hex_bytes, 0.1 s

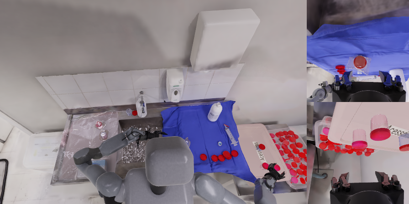R 912 1347 307, 78 41 46, -51 0 86, 67. L 76 1263 512, 87 48 5, -3 -4 100, 67. Camera 1710, -2 83 56, 100 2 0

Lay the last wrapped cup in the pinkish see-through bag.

8008008008008008003D57C37FB89C86E7E98503D0
